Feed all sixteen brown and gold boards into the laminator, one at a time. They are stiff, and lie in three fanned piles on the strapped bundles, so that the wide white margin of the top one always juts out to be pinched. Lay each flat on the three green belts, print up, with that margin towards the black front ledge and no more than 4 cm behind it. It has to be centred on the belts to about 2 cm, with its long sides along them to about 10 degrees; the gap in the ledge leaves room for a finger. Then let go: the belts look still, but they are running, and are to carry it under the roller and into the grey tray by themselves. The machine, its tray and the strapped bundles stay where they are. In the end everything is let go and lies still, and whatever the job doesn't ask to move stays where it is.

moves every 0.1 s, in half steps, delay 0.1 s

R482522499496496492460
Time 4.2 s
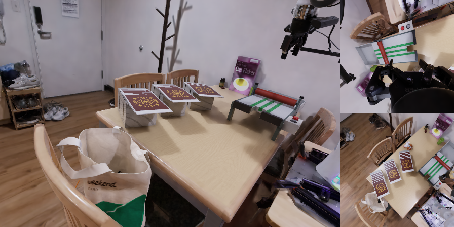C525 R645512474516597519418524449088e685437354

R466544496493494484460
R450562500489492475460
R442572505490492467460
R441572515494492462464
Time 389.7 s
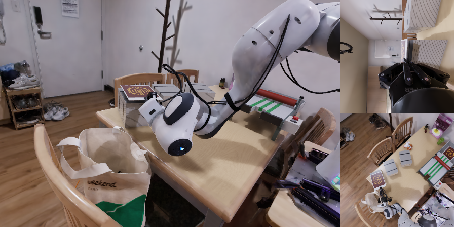C525 R485572434462500592501600500004e594486367

hold
hold
hold
hold
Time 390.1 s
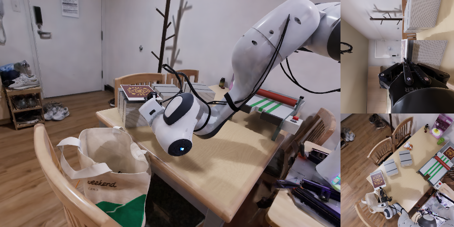C525 R485572434462500592501600500004e594486367

hold
hold
hold
hold
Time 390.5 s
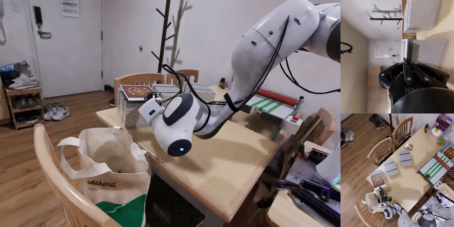C525 R484572434462500592501600501004e594486367

hold
hold
hold
hold
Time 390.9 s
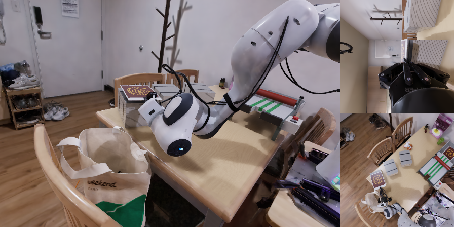C525 R484572434462500592501600500004e593487367

hold
R524486507502504500497
R549470514502510500497
R575466520502514500497
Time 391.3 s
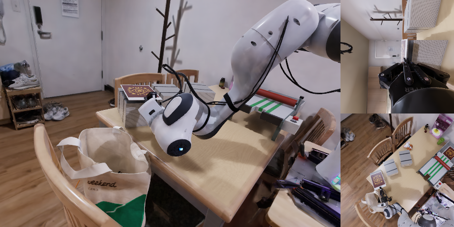C525 R486571435464499593500600501004e594486367

R595464521500516498497
R607468519500516498497
R613472518498516498497
R617474516498516498497
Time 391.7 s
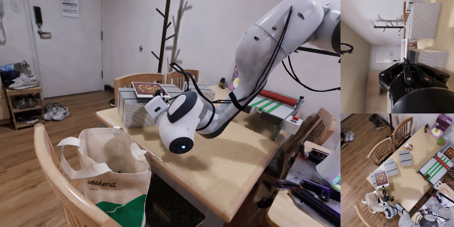C525 R495569439472498596501600503004e595482367

R617474514498516500497
R617474514498516500497
R618474512498516502497
R617474514498516502497
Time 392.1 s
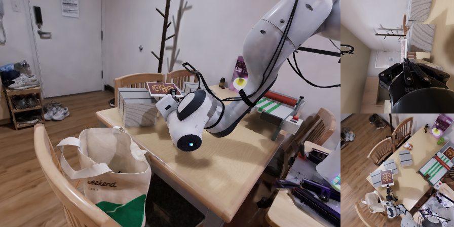C525 R512567443483498599504600503004e598476368

R617474514498516502497
R617476514498516504497
R617476516498516504497
R617476518498516504497
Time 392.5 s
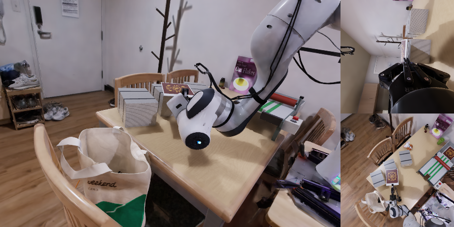C525 R526566446493498600506600502004e601471368

R617476520498518504497
R617476522498518504497
R615476524498520506497
R615476526500520506497
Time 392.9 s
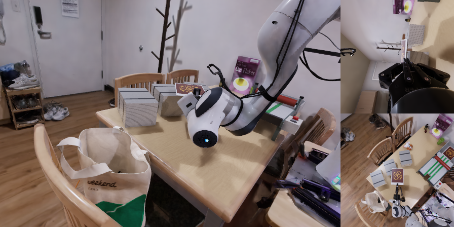C525 R541565449504498600507600501004e604467369

R615476526500520506497
R615478526500520506497
R615478524498520506497
R615478524498520508497
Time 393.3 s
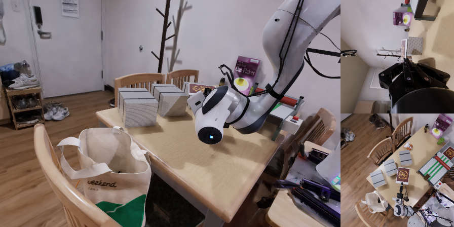C525 R555564452516498599507600501004e606463370

R615478524500522508497
R615478524500522508497
R615480524500522508497
R615482524500522508497
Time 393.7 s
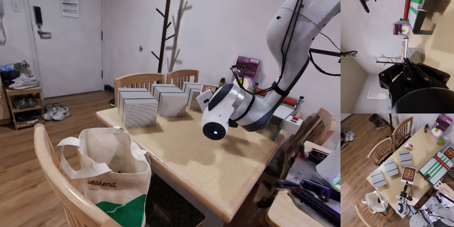C525 R570563455528499596507600500004e609460373

R615482522500524508497
R615484522500524508497
R613484522502524508497
R613486522502524508497
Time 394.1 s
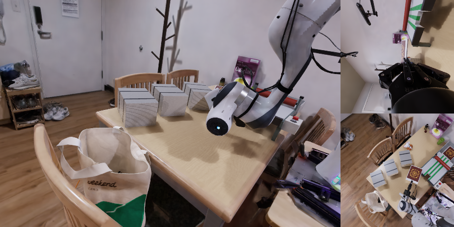C525 R584563459540499592507600498004e610458375

R613486522502524508497
R613488524502524510497
R613490524502526510497
R613494524502526510497
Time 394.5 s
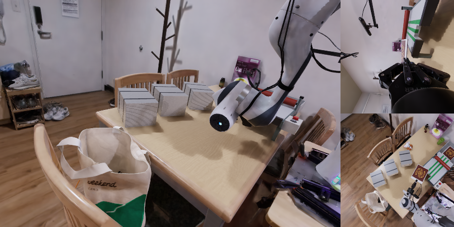C525 R599563462552498586506600498004e612457378

R611496523502524510497
R609502523504524510497
R609508523502522510497
R605516525502522510497e516490535
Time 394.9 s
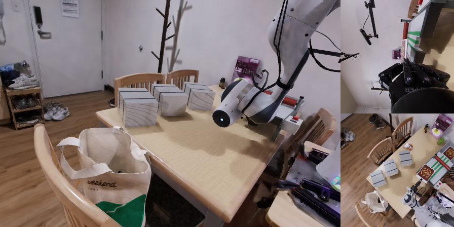C525 R614563466563497578506600499004e613457383

R603524527501520512497
R597538531501518512497
R587544530502514510497
R567540525504510508497
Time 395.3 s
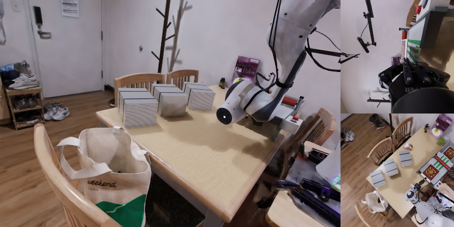C525 R627567470571498571504600498004e613458388

R549540522504504508497
R535540522504500508497
R527538523504498508497
R521532527504498508497
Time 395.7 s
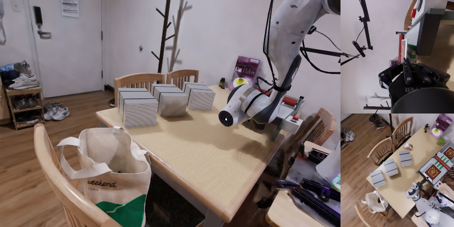C525 R633572472573499568504600498004e610461391

R515524527504496506497
R509520526504496506497
R507520524504496506497
R507522524504494508497
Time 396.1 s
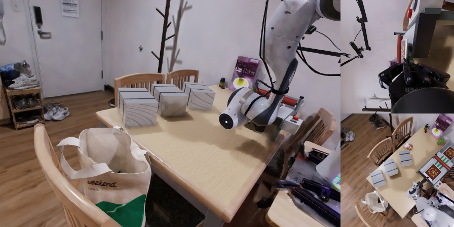C525 R635575473574498568504600498004e609464392

R507522524504494508497
R507522524504494506497
R507518524504496506497
R505512522504496506497
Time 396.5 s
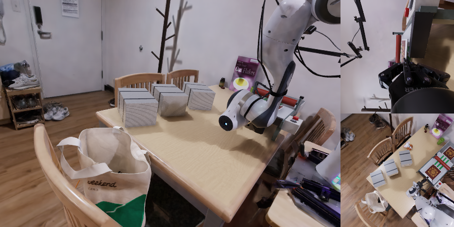C525 R635578474573499568504600498004e607466393

R505508522504494508497
R503506520504494508497
R503504518504494508497
R503502518504496506497
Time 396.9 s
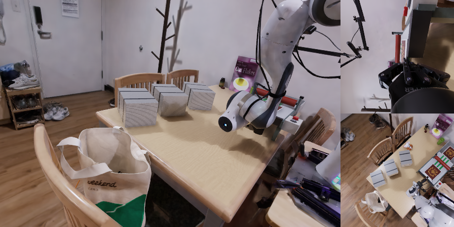C525 R635578474573499568504600498004e607467393

R503502518504496506497
R505502514502496506497
R504500508
R504500502
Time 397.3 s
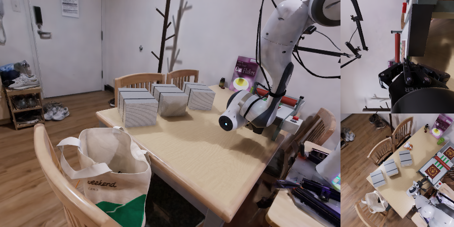C525 R635579477572500569501600500004e607467394

R504500496
R502500494
R502498494
R500498496
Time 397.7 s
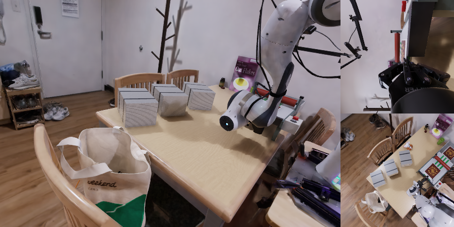C525 R636579477572500569501600500004e607467394

R498498496
R496496498
R496496498
R498496498
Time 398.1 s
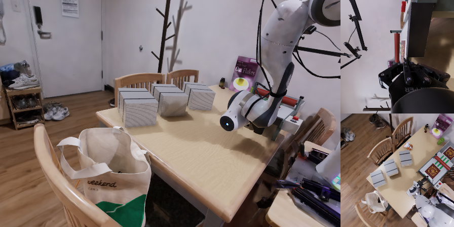C525 R636579477572500569501600499004e607466394

R500496498
R500496498
hold
hold
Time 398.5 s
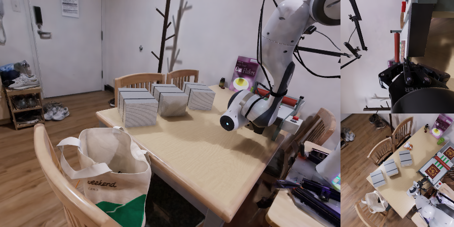C525 R636579476572500570500600499004e607466393

hold
hold
hold
hold
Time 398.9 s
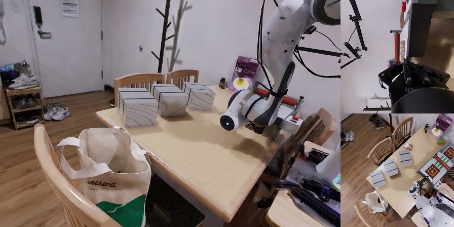C525 R636579476572500569500600499004e607466393

R500500500500500498527
R500500500500500498527
R500500500500500498525
R500500500500500498516
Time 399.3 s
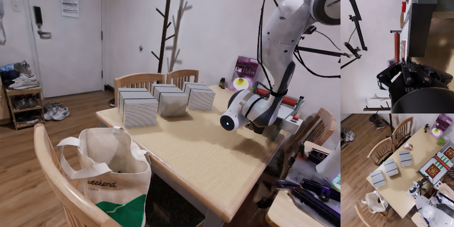C525 R636579476572500569500600499019e607466393

R500500500500500498508
hold
hold
hold
